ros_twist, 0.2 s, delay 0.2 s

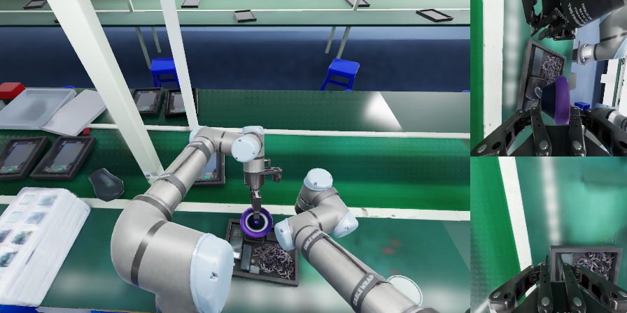R 458 -222 91, 0 0 -100, -99 11 0, 23. L 453 -45 174, -61 -6 -79, -79 -8 61, 52. Camera 64 0 965, 64 4 -76, 4 -100 -2

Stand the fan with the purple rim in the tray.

right_twist: {linear: {x: 0.000, y: 0.000, z: 0.000}, angular: {x: 0.00, y: 0.00, z: 0.00}}
right_gripper: {position: 0.022}
left_twist: {linear: {x: 0.000, y: 0.001, z: -0.023}, angular: {x: 0.00, y: 0.00, z: 0.00}}
left_gripper: {position: 0.012}
